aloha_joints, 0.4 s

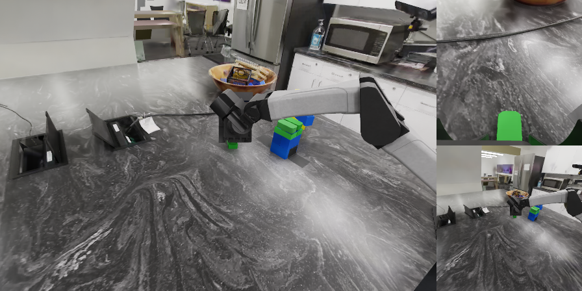R joints 8 150 129 -34 46 45, 606 -18 16, 50 -65 -57, -79 -61 1, 53. Camera 298 563 454, 43 -69 -58, -83 -56 5
[0.135, 2.614, 2.253, -0.588, 0.795, 0.779, 0.72]

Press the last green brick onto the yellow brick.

[0.135, 2.614, 2.256, -0.588, 0.795, 0.779, 0.70]
